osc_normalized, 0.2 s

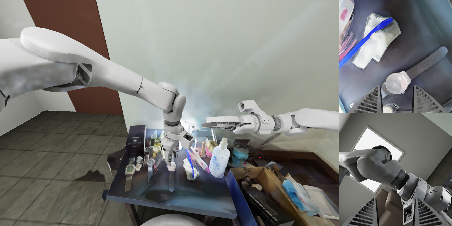R 438 -126 320, 0 100 0, 58 0 -82, 58. L 455 12 69, 0 0 -100, -82 58 0, 49. Base. Camera 43 26 618, 84 0 -54, 0 -100 0

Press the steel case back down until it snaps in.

[0.000, 0.000, 0.000, 0.000, 0.000, 0.000, 0.01, 0.019, 0.005, 0.124, -0.004, -0.016, -0.006, 0.00, 0.000, 0.000, 0.000]
